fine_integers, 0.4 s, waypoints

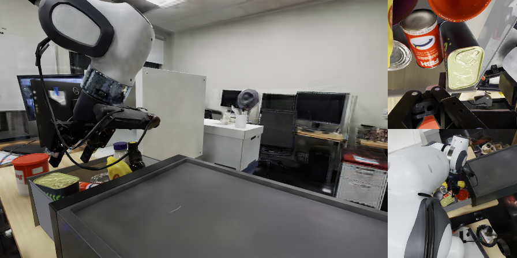R 308 -147 180, -28 39 -88, -96 -20 21, 65. Camera 136 -599 350, 81 55 -21, 57 -82 4
30781,-14696,17998,-22353,19000,7196,6538

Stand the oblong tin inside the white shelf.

30543,-16329,17476,-21856,17454,6353,6565
